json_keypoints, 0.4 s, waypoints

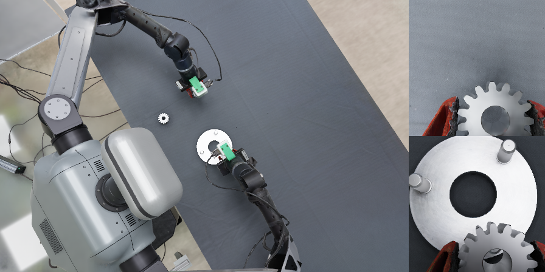R 347 -59 79, -1 50 -86, 100 4 0, 42. L 378 204 63, 0 -49 -87, -100 -3 1, 42. Camera 246 -61 1231, 6 9 -99, 86 -52 0
{"right": {"points": [348.8, -119.4, 182.6, 316.3, -60.0, 78.9, 378.1, -57.8, 79.1]}, "left": {"points": [377.2, 262.9, 167.6, 346.8, 202.7, 63.7, 408.5, 204.5, 63.0]}}

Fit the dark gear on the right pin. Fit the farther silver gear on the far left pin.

{"right": {"points": [349.8, -119.8, 177.3, 339.0, -59.9, 73.4, 359.0, -59.3, 73.6]}, "left": {"points": [377.3, 263.0, 167.6, 367.6, 203.5, 63.4, 387.6, 204.0, 63.1]}}
